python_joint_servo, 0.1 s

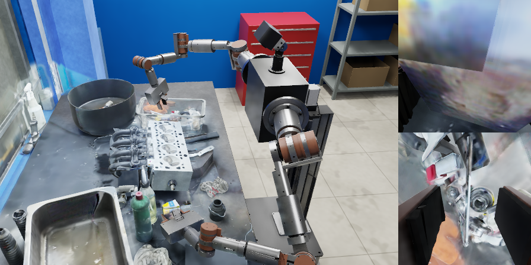R joints -15 46 24 -77 80 114 -99, 464 -415 125, -22 -14 -96, 59 77 -25, 38. L joints -68 -43 84 -114 -112 42 73, 441 377 70, 39 -87 -31, -91 -41 0, 61. Camera 426 1314 1107, -8 -82 -56, -99 10 0
right.servo_j([-0.266, 0.796, 0.420, -1.345, 1.403, 1.997, -1.736])
right.gripper.move(0.038)
left.servo_j([-1.180, -0.750, 1.471, -1.987, -1.961, 0.740, 1.272])
left.gripper.move(0.061)

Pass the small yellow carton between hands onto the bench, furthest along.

right.gripper.move(0.037)
left.servo_j([-1.205, -0.794, 1.507, -1.925, -1.961, 0.764, 1.332])
left.gripper.move(0.059)
